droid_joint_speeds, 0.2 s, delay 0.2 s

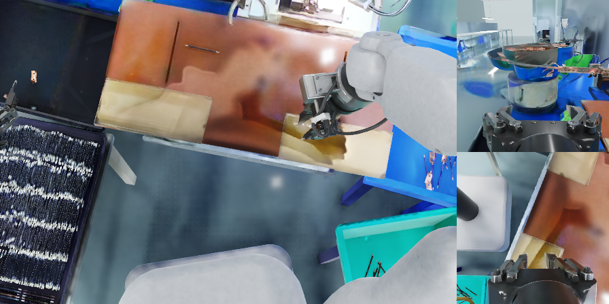R joints -89 -61 28 111 69 5 -41, 382 -240 72, -1 26 -97, 100 5 0, 28. L joints 76 -45 -49 -121 -50 34 6, 541 326 154, 93 -25 -27, -26 -96 -1, 88. Camera 85 -47 1136, 25 -4 -97, -15 -99 0

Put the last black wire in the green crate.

[-0.32, -0.14, 0.27, -0.32, 0.36, -0.20, 0.00, 0.68, 0.00, 0.00, 0.00, 0.00, 0.00, 0.00, 0.00, 0.00]
